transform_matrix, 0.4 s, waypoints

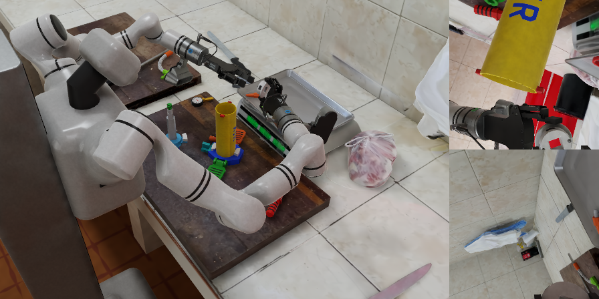R 467 -50 264, 36 92 -14, -34 -1 -94, 51. L 442 10 271, 35 -92 -17, 86 39 -32, 48. Camera -221 -833 1010, 42 60 -68, 82 -58 0
right matrix: 0.871 -0.339 0.357 0.467 -0.382 -0.010 0.924 -0.050 -0.310 -0.941 -0.138 0.264; gripper: 0.051
left matrix: -0.358 0.864 0.354 0.442 0.035 0.392 -0.919 0.010 -0.933 -0.317 -0.170 0.271; gripper: 0.048

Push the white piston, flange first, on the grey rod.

right gripper: 0.037
left matrix: -0.346 0.867 0.358 0.461 -0.008 0.379 -0.925 -0.028 -0.938 -0.323 -0.124 0.267
